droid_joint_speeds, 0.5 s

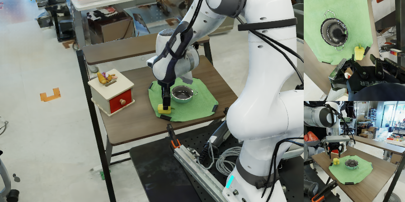R joints -3 30 13 -132 -15 159 -50, 497 105 63, -3 1 -100, -95 31 3, 66. Camera -466 493 1044, 69 -23 -68, -32 -95 0

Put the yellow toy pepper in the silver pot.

[0.07, 0.09, -0.07, 0.04, 0.00, 0.07, 0.01, 0.26]
